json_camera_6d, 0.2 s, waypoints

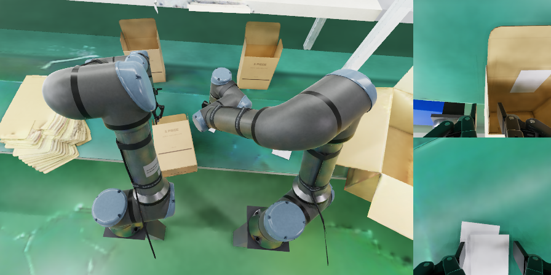R 41 -92 1114, -5 45 89, 89 42 -16, 67. L -248 -53 1030, 12 95 30, 98 -15 11, 32. Camera 955, 2 -47 -88
{"right": {"position": [0.041, -0.092, 1.114], "rotation": [0.447, -0.787, 0.425, 0.893, 0.418, -0.165], "gripper": 0.067}, "left": {"position": [-0.248, -0.053, 1.030], "rotation": [-0.151, -0.281, 0.948, 0.982, -0.155, 0.111], "gripper": 0.032}}

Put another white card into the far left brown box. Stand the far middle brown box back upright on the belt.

{"right": {"position": [0.041, -0.090, 1.117], "rotation": [0.437, -0.791, 0.429, 0.898, 0.408, -0.164], "gripper": 0.067}, "left": {"position": [-0.244, -0.026, 1.035], "rotation": [-0.150, -0.281, 0.948, 0.982, -0.158, 0.108], "gripper": 0.015}}
